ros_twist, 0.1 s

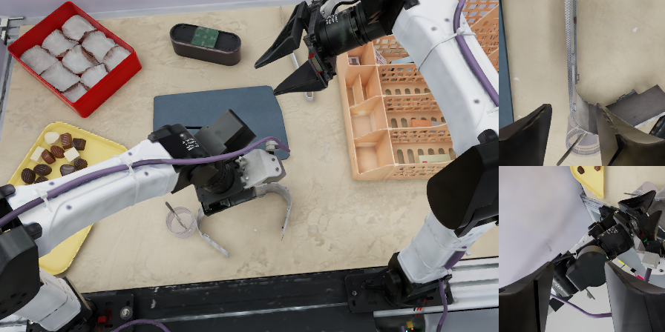R 328 -81 296, 5 82 -57, -41 -50 -76, 50. L 202 27 80, 6 -28 -96, -97 -23 0, 45. Camera -24 -19 803, 37 -2 -93, -8 -100 -1

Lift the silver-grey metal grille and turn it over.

right_twist: {linear: {x: 0.000, y: 0.000, z: 0.000}, angular: {x: 0.00, y: 0.00, z: 0.00}}
right_gripper: {position: 0.050}
left_twist: {linear: {x: 0.007, y: -0.016, z: -0.040}, angular: {x: -0.03, y: -0.02, z: 0.00}}
left_gripper: {position: 0.045}
